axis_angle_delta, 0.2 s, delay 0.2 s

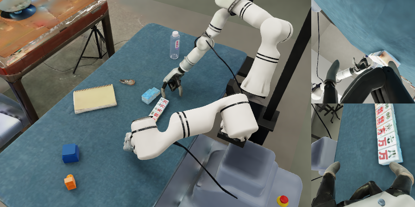R 359 -122 55, -47 63 -62, 81 4 -58, 95, tips 19 75 139, 14 160 136, -7 84 84, -21 82 75, -38 86 70. L 344 163 51, -19 -92 -34, 81 5 -58, 95, tips 27 69 141, 33 153 142, 37 80 84, 47 79 68, 61 80 57. Camera -64 765 1093, 34 -57 -75, -86 -50 -1

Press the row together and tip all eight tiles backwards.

right position: 0.5 0.2 -0.5; rotation: 0.13 0.99 0.03 2.0; gripper: 10.1; thumb: 0.0 0.0 0.0; index: 0.0 0.0 0.0
left position: 0.6 -0.4 -0.4; rotation: -0.24 0.97 -0.02 2.0; gripper: 10.1; thumb: 0.0 0.0 0.0; index: 0.0 -0.1 0.0
